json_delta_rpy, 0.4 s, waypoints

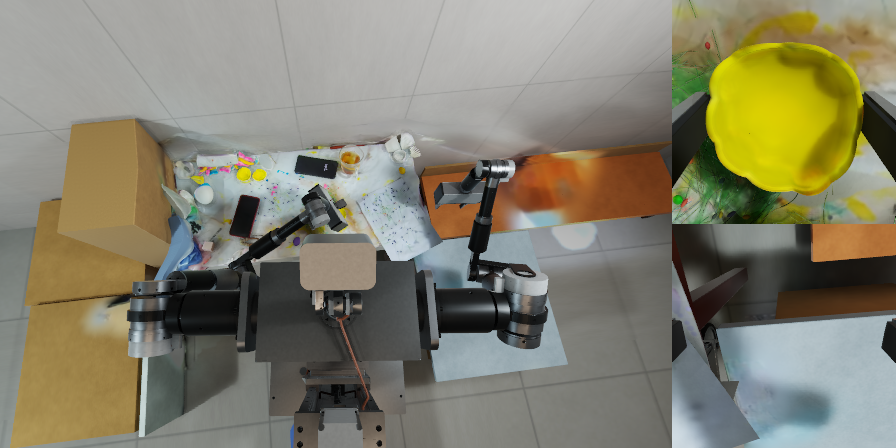R 388 -413 75, -1 -1 -100, 2 -100 1, 82. L 370 -10 54, 17 -28 -94, -87 -50 -1, 58. Camera -40 8 1227, 30 -1 -95, -1 -100 0

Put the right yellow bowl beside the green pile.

{"right": {"position": {"x": -1.1, "y": 1.2, "z": -1.7}}, "left": {"position": {"x": -51.4, "y": -34.2, "z": 4.3}, "rotation": {"roll": -1.1, "pitch": -0.1, "yaw": -9.8}, "grip": 0.68}}
